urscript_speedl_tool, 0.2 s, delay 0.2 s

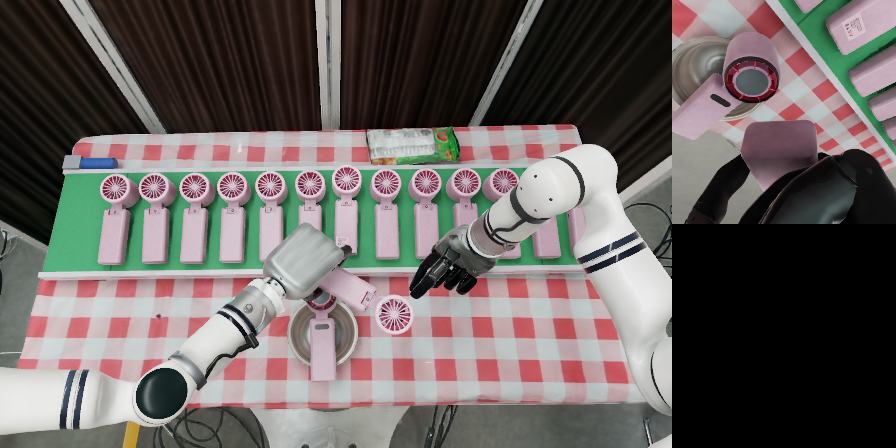R 124 688 157, -90 28 -34, 12 91 40, 44, tips -30 95 116, -47 129 134, -42 84 79, -49 82 58, -69 84 49. L -14 697 183, 44 89 -16, 62 -17 77, 46, tips 17 93 119, 37 130 140, 40 86 94, 46 86 65, 62 90 52. Camera 889, 0 93 37, 100 0 0

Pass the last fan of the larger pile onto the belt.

speedl(in_tool([0.001, 0.002, 0.002, 0.00, 0.00, 0.00]), a=5) # right
rq_move(134) # right
set_thumb([0.000, 0.000, 0.000]) # right
set_index([0.000, 0.000, 0.000]) # right
set_middle([0.000, 0.000, 0.000]) # right
set_ring([0.000, 0.000, 0.000]) # right
set_little([0.000, 0.000, 0.000]) # right
speedl(in_tool([0.238, -0.061, -0.133, -0.14, -0.11, -1.02]), a=5) # left
rq_move(191) # left
set_thumb([0.000, 0.000, 0.000]) # left
set_index([0.000, 0.000, 0.000]) # left
set_middle([0.000, 0.000, 0.000]) # left
set_ring([0.000, 0.000, 0.000]) # left
set_little([0.000, 0.000, 0.000]) # left
